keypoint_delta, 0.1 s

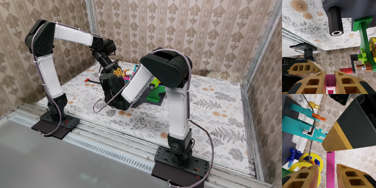R -93 427 714, 13 12 98, -34 -93 15, 22. L -110 435 753, 65 64 -41, 58 -7 81, 10. Camera 598, 0 58 82, 100 0 0

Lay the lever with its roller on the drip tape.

R499496484507502499505494501 L500500500494501492506499508
